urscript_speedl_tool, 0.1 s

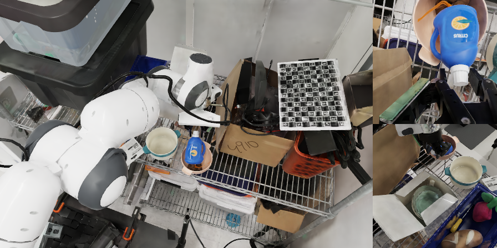R 44 947 571, -1 98 -17, -100 0 7, 38. Camera 1038, 1 84 54, 100 -1 0

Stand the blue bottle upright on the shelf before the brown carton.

speedl(in_tool([-0.007, -0.014, 0.001, 0.04, 0.01, -0.02]), a=5)
rq_move(155)
